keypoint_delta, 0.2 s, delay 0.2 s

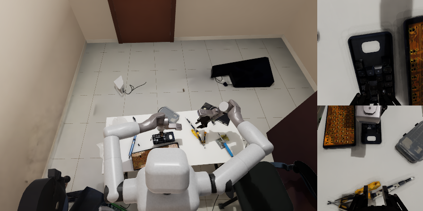R 257 1165 575, -61 79 -10, -16 1 99, 28. L -9 1257 532, 0 100 0, 6 0 -100, 14. Camera 1296, -2 84 54, 100 2 0

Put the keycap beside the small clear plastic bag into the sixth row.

R500500500501500496500500505 L524503496501500505498500493
